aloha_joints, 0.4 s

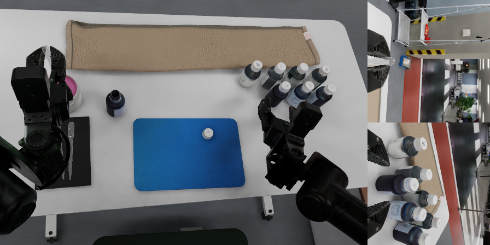R joints -11 -31 47 -94 -51 -3 -61, 509 -237 83, 82 -34 -46, -38 -93 -1, 60. L joints -59 71 -103 -106 73 -31 45, 555 349 229, 96 8 -26, 9 -100 0, 9. Camera 147 209 855, 36 -20 -91, -8 -98 18
[-1.025, 1.233, -1.802, -1.846, 1.272, -0.542, 0.789, 0.10, -0.199, -0.536, 0.827, -1.635, -0.886, -0.056, -1.066, 0.64]

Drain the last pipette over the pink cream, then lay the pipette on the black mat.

[-0.983, 1.352, -1.848, -2.022, 1.183, -0.554, 0.867, 0.00, -0.199, -0.536, 0.827, -1.635, -0.886, -0.056, -1.066, 0.64]
